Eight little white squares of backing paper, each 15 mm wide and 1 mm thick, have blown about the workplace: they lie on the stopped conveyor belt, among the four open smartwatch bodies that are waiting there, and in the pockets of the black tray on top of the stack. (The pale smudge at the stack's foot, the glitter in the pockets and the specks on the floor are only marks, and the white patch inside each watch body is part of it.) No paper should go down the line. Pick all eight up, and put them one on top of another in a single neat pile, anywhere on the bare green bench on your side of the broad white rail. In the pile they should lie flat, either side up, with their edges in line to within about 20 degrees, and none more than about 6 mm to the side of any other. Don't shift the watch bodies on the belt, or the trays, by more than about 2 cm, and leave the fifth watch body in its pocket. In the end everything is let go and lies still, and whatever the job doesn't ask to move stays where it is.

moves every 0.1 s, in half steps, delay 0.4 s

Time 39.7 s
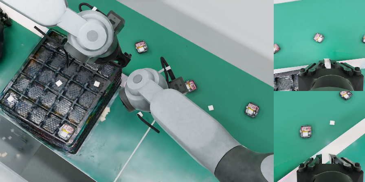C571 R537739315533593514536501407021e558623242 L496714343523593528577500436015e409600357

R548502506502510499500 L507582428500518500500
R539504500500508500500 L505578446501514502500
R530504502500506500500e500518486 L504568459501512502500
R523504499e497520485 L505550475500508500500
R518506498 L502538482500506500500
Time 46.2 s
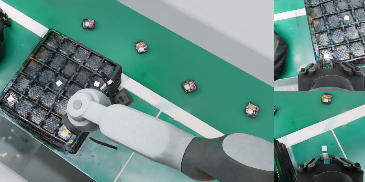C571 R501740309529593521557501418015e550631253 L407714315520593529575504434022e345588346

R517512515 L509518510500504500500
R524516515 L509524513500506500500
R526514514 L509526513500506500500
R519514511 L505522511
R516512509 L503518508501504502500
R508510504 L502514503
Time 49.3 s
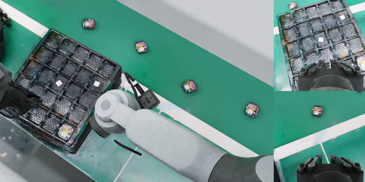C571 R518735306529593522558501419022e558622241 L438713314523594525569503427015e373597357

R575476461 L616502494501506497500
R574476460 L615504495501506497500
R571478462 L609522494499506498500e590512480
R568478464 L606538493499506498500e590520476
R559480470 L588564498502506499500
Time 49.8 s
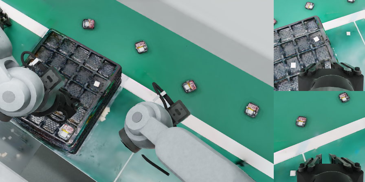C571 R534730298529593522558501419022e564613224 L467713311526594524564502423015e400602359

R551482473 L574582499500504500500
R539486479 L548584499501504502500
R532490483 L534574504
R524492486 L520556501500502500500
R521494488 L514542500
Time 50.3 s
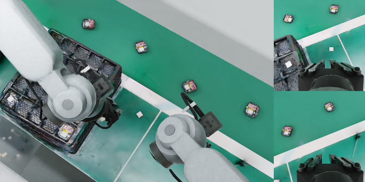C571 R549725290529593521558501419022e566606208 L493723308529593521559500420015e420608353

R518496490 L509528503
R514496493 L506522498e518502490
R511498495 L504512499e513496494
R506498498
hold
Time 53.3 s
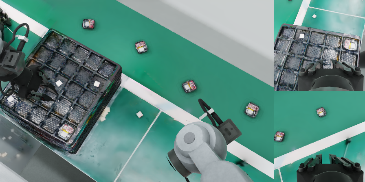C571 R557722286529593521557501418022e565604199 L443713316535593491469502405022e371575354

L416506515501524502500e466476475
L441506509500518500500e474488483
L458506509500510500500
L472504505500506500500
L478504503
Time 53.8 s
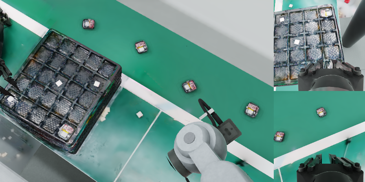C571 R557722286529593521557501418022e565604199 L415714319530593480441502420022e357564346

L488502501
hold
hold
hold
L509508496500502500500
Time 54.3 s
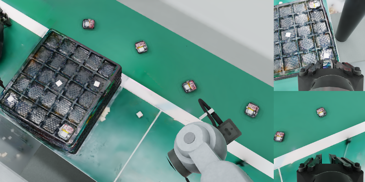C571 R557722286529593521557501418022e565604199 L406715320528593478434502424022e354562344

L513516491500504500500
L514522488500506500500
L514524488500506500500
L512522492
L507518493
L502514496
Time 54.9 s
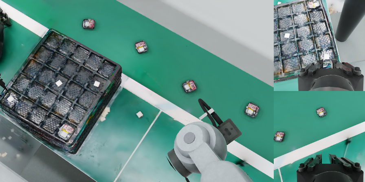C571 R557722286529593521557501418022e565604199 L408717320528593478433502426022e355564345

L503510498
L502508499
L500508500
L500506500
L500506500
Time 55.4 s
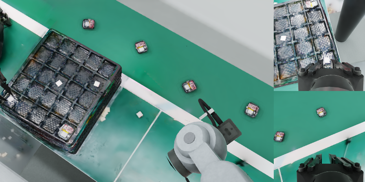C571 R557722286529593521557501418022e565604199 L410721318527593477431502427022e357569348

L500504500
hold
hold
hold
hold
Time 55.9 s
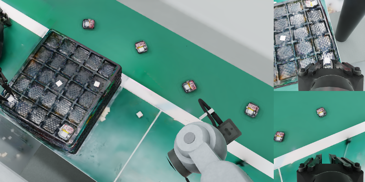C571 R557722286529593521557501418022e565604199 L410722318527593477431502427022e358571349

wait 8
L500500500
L498498501
hold
hold
hold
L500502500
L500504500
L498506501
L498506501
L500506500
L500506500500502500492
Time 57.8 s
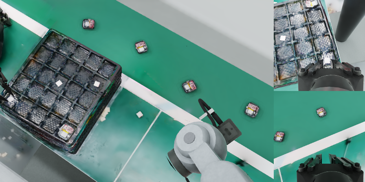C571 R557722286529593521557501418022e565604199 L410722318527593477431502427022e357570349

L498506501500502500492
L498506501500500500493
L496504501
L496500498
L496500498
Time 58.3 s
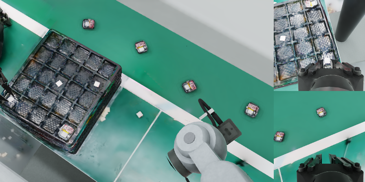C571 R557722286529593521557501418022e565604199 L410722318528593477431503428017e358571349

L496496498
L496490498
L496482498
L501478497
L502480496
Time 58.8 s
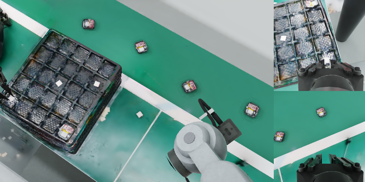C571 R557722286529593521557501418022e565604199 L410722318528593477431503428015e357570349

L501484494
L499492496
L499496496
L499498496
L499498496
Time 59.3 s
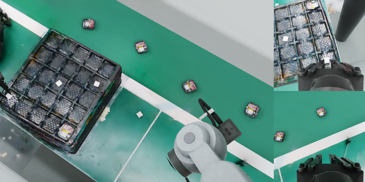C571 R557722286529593521557501418022e565604199 L410718319527594478431503428015e356567347

L499498496
L501498497
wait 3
L502490499
L502480499
L512478497500498500500
L522478497500494500500
L554488495500482500500
L579498492500472500500
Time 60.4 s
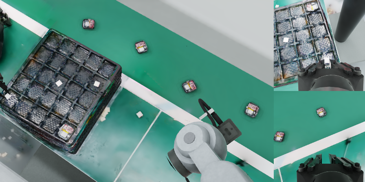C571 R557722286529593521557501418022e565604199 L410716318527593477431502428015e357565346

L595502484499468498500
L598500485499466498500e505568525
L600500483499466498500e519568528
L603500484498466497500
L601500482499466498500
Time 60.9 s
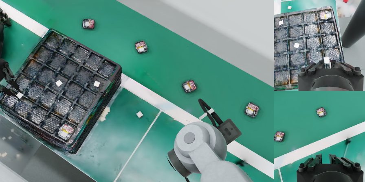C571 R557722286529593521557501418022e565604199 L422713317530594482444502417015e358567347

L599500486500466500500
L599500486499468498500e597536526
L601500490501466497500e607530522
L600502491502466499500
L599502489500466500500
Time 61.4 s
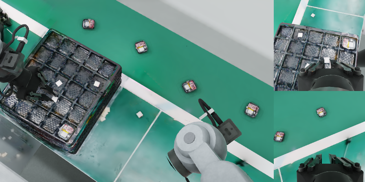C571 R557722286529593521557501418022e565604199 L447713314535593492475501403015e368583355

L603506491499464498500
L603512491499464498500
L594532492500464500500
L588546494502464499500
L570568496500464500500
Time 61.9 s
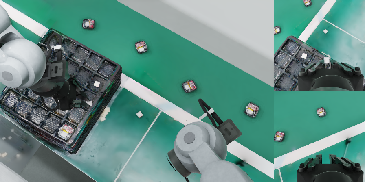C571 R557722286529593521557501418022e565604199 L472713311535593503508501400015e393593359

L559580499500464500500e577568467
L542576501500468500500e565554468
L528566503501474502500
L514552507501480502500
L514538503500484500500
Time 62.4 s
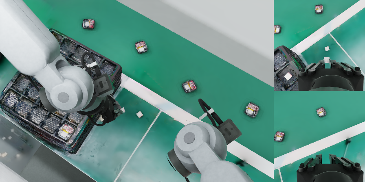C571 R557722286529593521557501418022e565604199 L494724308533593514540500408015e415609355

L509526503500490500500e525504488
L507520500e527492489
L503510508
L500504507
L501502504
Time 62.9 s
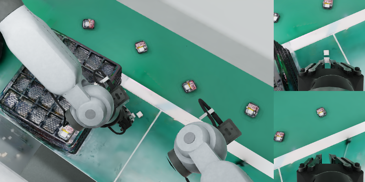C571 R557722286529593521557501418022e565604199 L500737308530593520557499418015e425620349

hold
hold
hold
hold
L507508507
